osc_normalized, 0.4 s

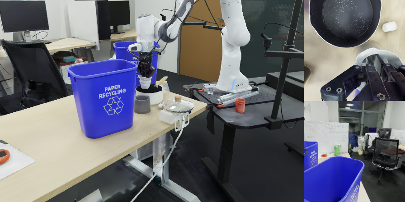R 561 45 161, 0 0 -100, -51 86 0, 13. Camera 894 1288 593, -26 -88 -40, -96 29 -1

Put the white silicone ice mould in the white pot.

[0.002, 0.002, 0.000, 0.004, 0.002, -0.002, -0.12]
